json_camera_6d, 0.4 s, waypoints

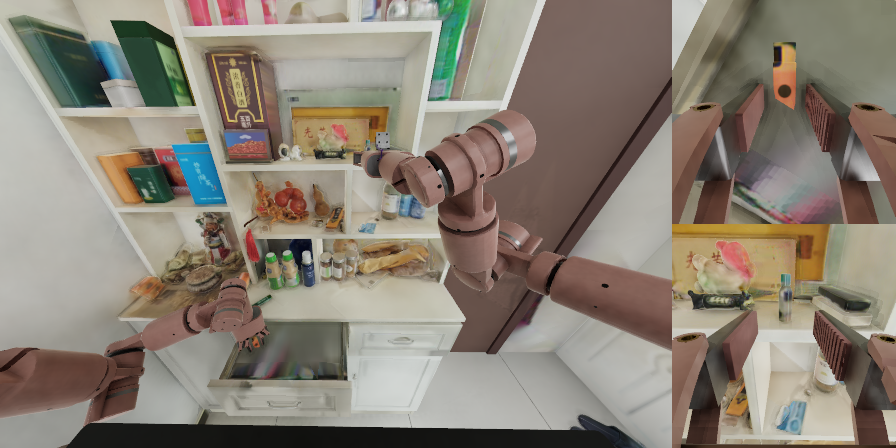R 97 -183 505, 1 -42 91, 100 -1 -1, 45. L -278 418 654, -9 80 60, 82 -28 50, 33. Base. Camera 623, -1 -88 -48
{"right": {"position": [0.097, -0.183, 0.505], "rotation": [-0.019, -0.908, -0.419, 1.000, -0.015, -0.013], "gripper": 0.045}, "left": {"position": [-0.278, 0.418, 0.654], "rotation": [-0.570, -0.532, 0.626, 0.817, -0.285, 0.502], "gripper": 0.033}, "base": [0.000, 0.000, 0.000]}

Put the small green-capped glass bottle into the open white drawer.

{"right": {"position": [0.096, -0.205, 0.549], "rotation": [-0.019, -0.905, -0.425, 1.000, -0.017, -0.008], "gripper": 0.039}, "left": {"position": [-0.282, 0.375, 0.629], "rotation": [-0.561, -0.532, 0.634, 0.823, -0.274, 0.499], "gripper": 0.035}, "base": [0.000, 0.000, 0.000]}
